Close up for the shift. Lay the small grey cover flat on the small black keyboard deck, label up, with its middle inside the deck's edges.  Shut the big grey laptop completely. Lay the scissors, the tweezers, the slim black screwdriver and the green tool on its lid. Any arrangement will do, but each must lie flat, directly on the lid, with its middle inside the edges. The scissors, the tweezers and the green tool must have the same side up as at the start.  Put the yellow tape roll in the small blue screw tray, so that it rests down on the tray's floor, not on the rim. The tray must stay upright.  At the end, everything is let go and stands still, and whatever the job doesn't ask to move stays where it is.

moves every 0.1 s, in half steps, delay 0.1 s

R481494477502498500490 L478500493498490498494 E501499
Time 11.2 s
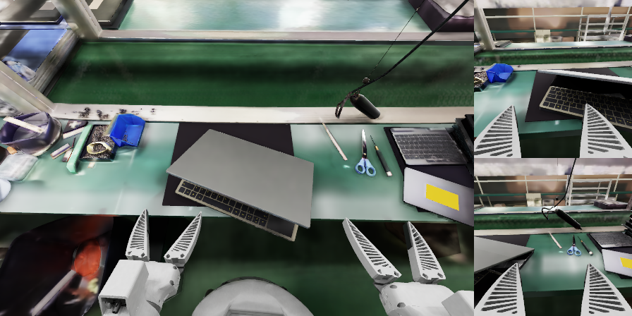C563 R575611267504542591600501495119e555595110 L459618274502545589600503496119e442595118 E500530

R463492456502496500490 L453502489498480496494
R442494432502494500479 L431504484496472492486
R431494416504492500484 L417508481495466490490
R426494408504490500477 L415506479495462490485
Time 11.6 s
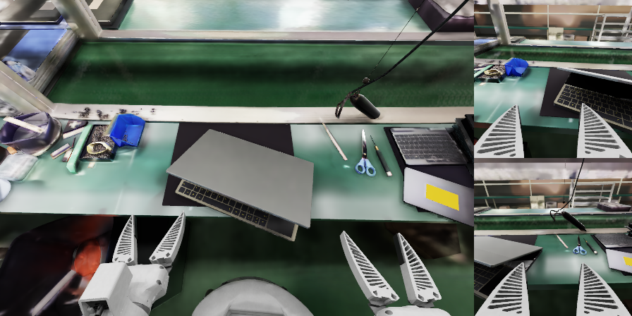C563 R566608258501539592600501499095e553598102 L447618271490547588599500512104e446596118 E500530

R428496406502492500485 L419504479495462490490
R428494406502492498477 L421502481495464490484
R428494406504492500485 L421504481493464490490e521488521
R430494406504492500477 L419504481493464490484e514484525
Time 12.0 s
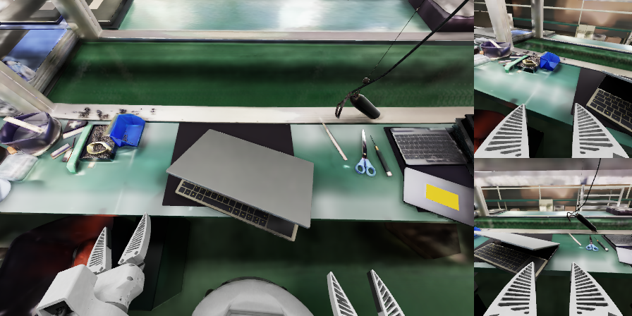C563 R550605240494536593600501506062e550603085 L429620267470552580592494539082e455595119 E500530

R430492408504492500485 L417502483495464490490
R432490410504492498477 L421502485497464488485
R432492410504494498485 L425500487497466488490
R443494423504494500483 L423498487497464490484e494472538
